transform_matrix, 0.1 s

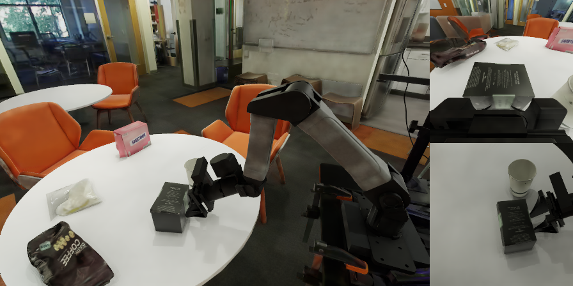R 495 -7 33, 87 21 -44, 23 -97 1, 44. Camera 224 456 573, 31 -82 -49, -94 -35 -3
matrix: 0.425 0.232 0.875 0.495 0.107 -0.973 0.206 -0.007 0.899 0.006 -0.439 0.033; gripper: 0.044

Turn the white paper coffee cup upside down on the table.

matrix: 0.424 0.224 0.877 0.507 0.103 -0.975 0.199 -0.005 0.900 0.006 -0.436 0.038
